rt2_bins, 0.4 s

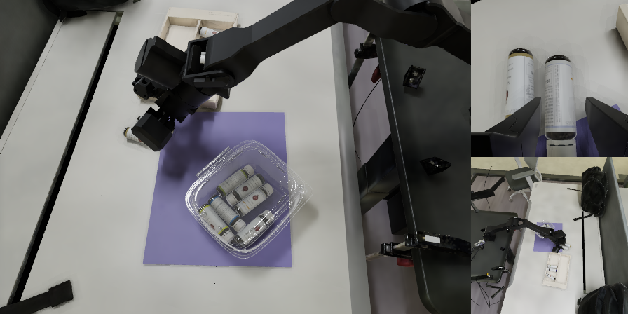R 636 -4 33, 63 -8 -78, -33 -93 -17, 32. Camera 437 349 577, 5 -45 -89, -100 -7 -2

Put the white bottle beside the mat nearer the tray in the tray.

0 129 131 119 128 128 128 158
